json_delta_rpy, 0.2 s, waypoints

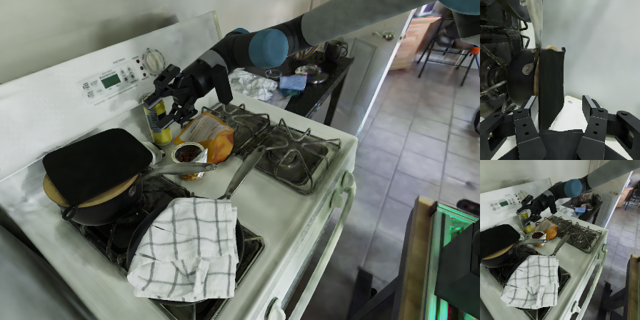R 742 232 192, 10 96 -26, 2 26 97, 55. Camera 324 506 510, 41 -58 -70, -81 -58 1

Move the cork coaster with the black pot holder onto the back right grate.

{"arm": {"position": {"x": 4.7, "y": 3.4, "z": -5.2}, "rotation": {"roll": 0.1, "pitch": 0.6, "yaw": 0.0}, "grip": 0.64}}
